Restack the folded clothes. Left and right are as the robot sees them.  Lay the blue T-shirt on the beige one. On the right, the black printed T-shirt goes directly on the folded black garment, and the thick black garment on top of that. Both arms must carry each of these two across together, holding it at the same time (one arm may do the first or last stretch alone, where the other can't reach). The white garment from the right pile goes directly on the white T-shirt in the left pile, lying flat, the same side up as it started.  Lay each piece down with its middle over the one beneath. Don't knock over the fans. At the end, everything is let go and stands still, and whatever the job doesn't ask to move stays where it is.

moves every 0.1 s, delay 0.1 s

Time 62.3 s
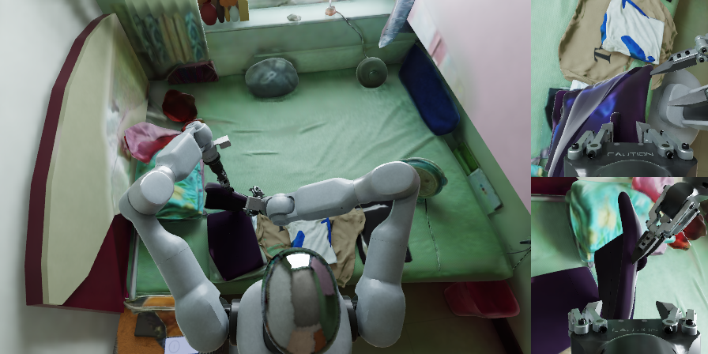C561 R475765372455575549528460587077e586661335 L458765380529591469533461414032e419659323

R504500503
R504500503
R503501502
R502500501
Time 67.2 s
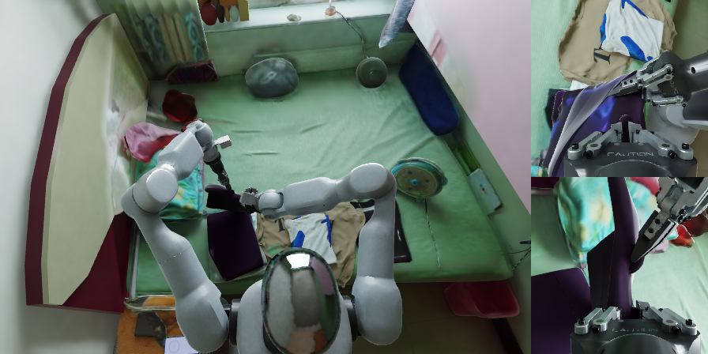C561 R468780384455575549530460587021e577674341 L458765380528591469533461414010e421657324

L499501500
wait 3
L499500500500500500520
L499500500500500500520
L500500500500500500516
R501501501 L501500499500500500505
R501501501
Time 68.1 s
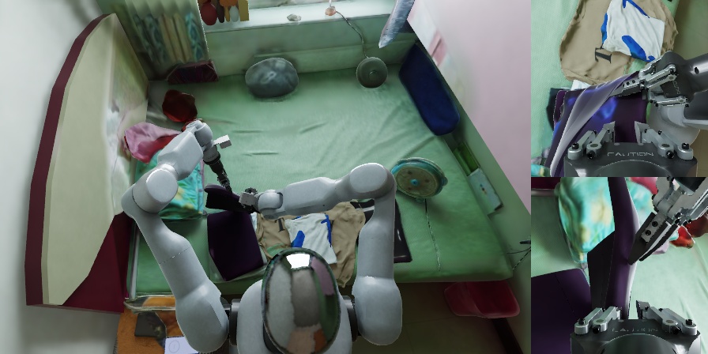C561 R467779384455575549530461587021e577674341 L458765381528591470533461414028e421657324

L501500498
hold
L501499500502501500536
L500499500504503501536
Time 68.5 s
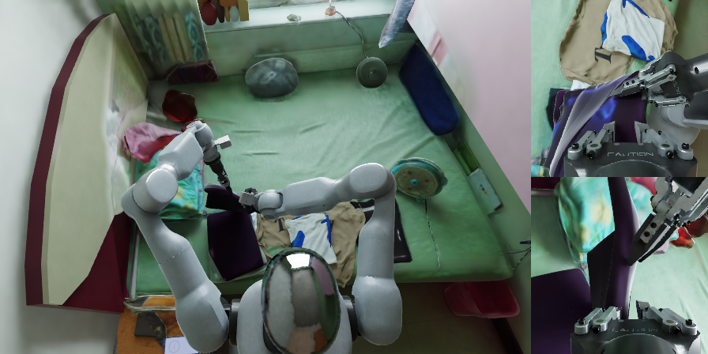C561 R467779384455574549530461587021e577674341 L458765381528591470533462414034e421657323

L500499499508507501527
L501500499511510502510e500479488
L503500498512511502479e500477485
L502501497513511503477
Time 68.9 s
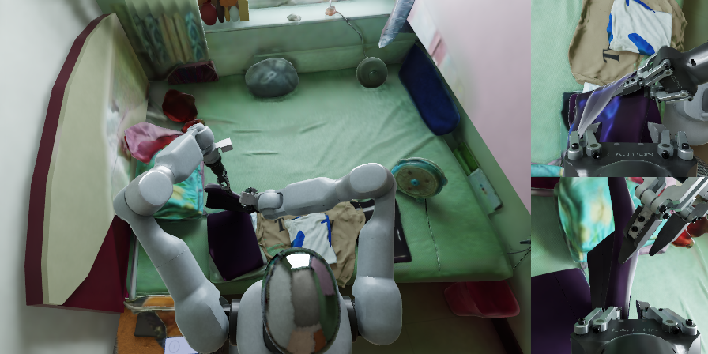C561 R467780384455574549530460587021e577674341 L457765382523595480525474406062e420651319

L500501496513511503487
L501501495513512502500
L502502495513512502506
L501502495512511503506
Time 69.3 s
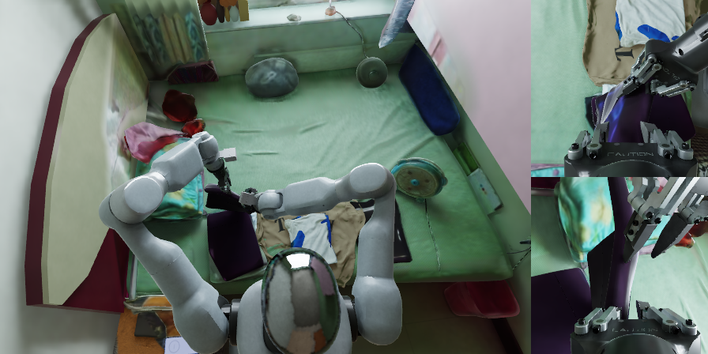C561 R467780384455575549530461587021e577674341 L457764382517599497509495401046e416645312

L501502495512511503509
L501502495513511503507
L500503494513511503509
L501503493512512503506
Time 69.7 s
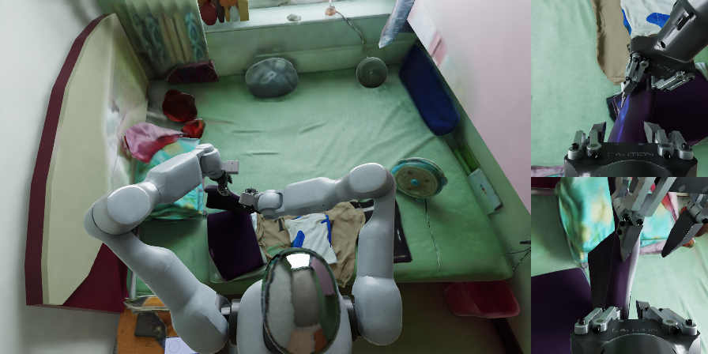C561 R467780383455575549529461587021e576674341 L458764383513598513495513401054e413641306

L503501495512512502509e483502484
L503500497513511502506e482504484
L503503498512510501500
L501505498510509501500
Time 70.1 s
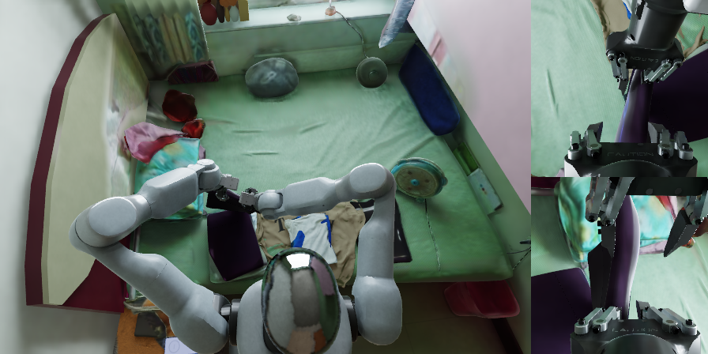C561 R467780384455575549530460587021e577674341 L457764383512594531477533409063e406642299

L498509499505505501500
L499509500
L499508502
L498506504501501500500
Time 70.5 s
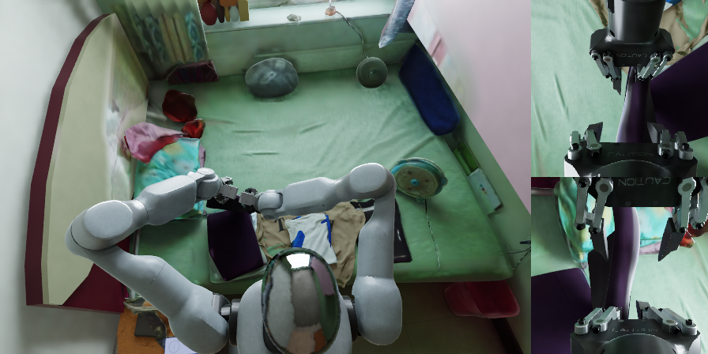C561 R467780384455575549530460587021e577674341 L456767383513592536471538412063e404643297

L498504504
L498505503
L498505504
L498504503
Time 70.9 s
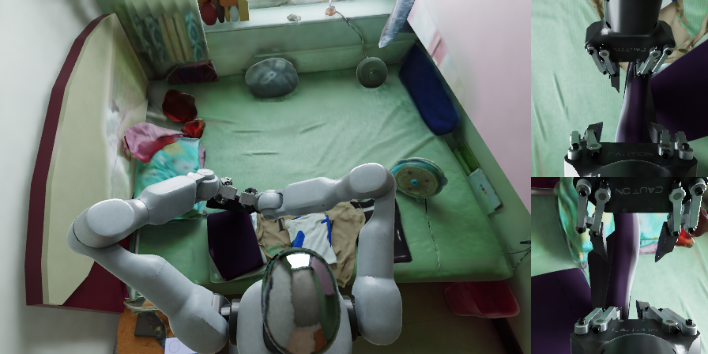C561 R467780384455575549530460587021e577674341 L455770384513592536470539413063e404644299

L499502503501500500460
L501500502501500499460
L501500501501500500460
L501499501501501500466
